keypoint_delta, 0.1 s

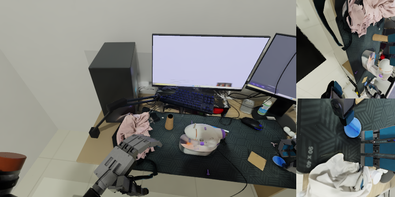R 675 705 321, 11 99 6, -57 11 -81, 34, tips -99 -64 137, -99 -111 135, -72 -126 131, -47 -143 128. L -22 589 216, 42 91 0, 10 -5 99, 145, tips -105 36 147, -158 206 126, -127 221 126, -95 235 127. Base. Camera 744, -1 66 75, 100 1 0

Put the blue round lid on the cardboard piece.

R499505502520497527481504472t500506504i488483507m489483507r490482508 L500500500499500496500500505t500500500m500500500r500500500 B500500500
